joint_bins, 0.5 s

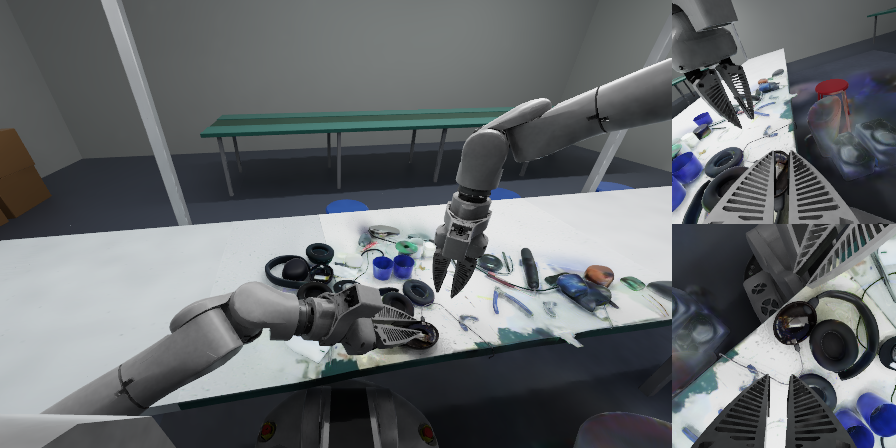R joints 37 -43 -142 -95 12 21 59, 244 -229 116, -1 1 -100, 51 86 0, 24. L joints 82 44 33 -133 -9 29 -35, 139 -124 107, 28 -85 -44, -95 -17 -27, 17. Base. Camera -237 26 578, 86 1 -51, 2 -100 0

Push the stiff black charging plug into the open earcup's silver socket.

131 131 125 128 129 129 126 54 129 128 128 128 128 128 127 37 128 128 128
